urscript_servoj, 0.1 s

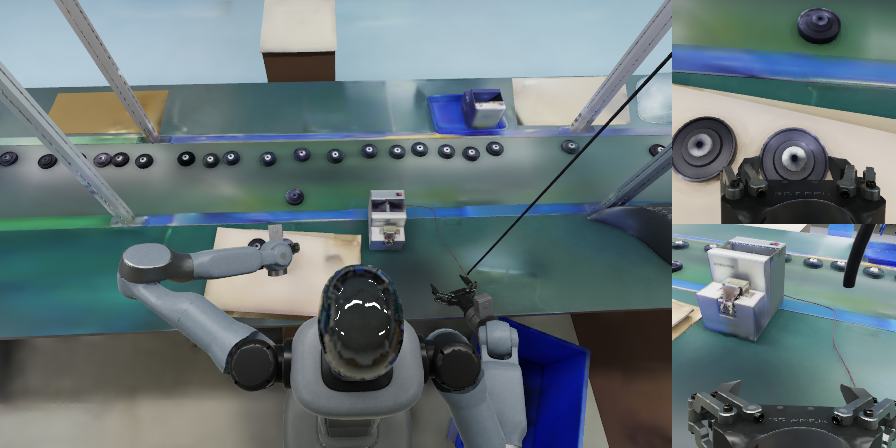R joints -118 70 70 135 26 -28 -29, 303 -335 108, 79 21 -58, 27 -96 1, 103. L joints 139 36 -79 -119 -133 -2 -54, 471 220 44, 49 4 -87, 8 -100 0, 73. Camera -126 36 1298, 48 -1 -88, -3 -100 -1
servoj([-2.0553, 1.2217, 1.2216, 2.3558, 0.4609, -0.4879, -0.5146]) # right
rq_move(0) # right
servoj([2.4308, 0.6279, -1.3810, -2.0778, -2.3271, -0.0352, -0.9408]) # left
rq_move(75) # left

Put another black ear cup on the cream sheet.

rq_move(0) # left
